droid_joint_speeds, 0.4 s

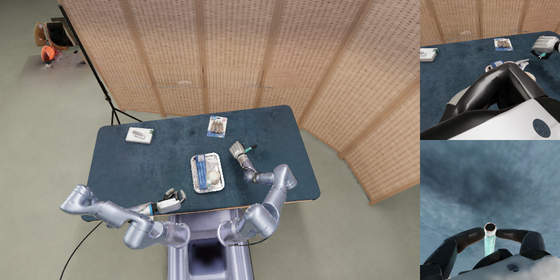R joints 46 -89 17 -77 -41 42 -83, 504 -241 46, 20 -36 -91, 88 48 0, 14, tips 16 98 103, 5 113 138, -6 83 88, -24 75 84, -40 78 72. L joints -36 -54 20 -119 135 71 93, 216 127 246, 88 -23 -42, -24 -97 3, 33, tips -17 92 117, -6 121 143, 6 79 94, 21 77 76, 36 81 62. Camera -162 -35 1337, 52 -1 -85, -5 -100 -2

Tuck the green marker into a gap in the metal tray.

[0.26, 0.32, 0.00, -0.33, 0.28, -0.23, -0.17, 0.98, 0.000, 0.000, 0.000, 0.000, 0.000, 0.000, 0.000, 0.000, 0.000, 0.000, 0.000, 0.000, 0.000, 0.000, 0.000, 0.00, 0.00, 0.00, 0.00, 0.00, 0.00, 0.00, 0.63, 0.000, 0.000, 0.000, 0.000, 0.000, 0.000, 0.000, 0.000, 0.000, 0.000, 0.000, 0.000, 0.000, 0.000, 0.000]
